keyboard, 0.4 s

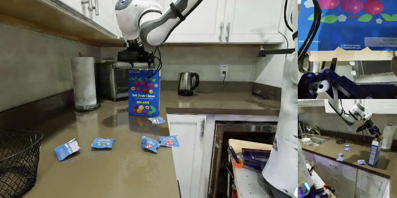R -39 25 872, 15 65 74, -98 -1 21, 89. Camera 289, 0 23 97, 100 -1 0

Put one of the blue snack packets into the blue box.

> a1 r8 s51 k10 q1 j2 x1
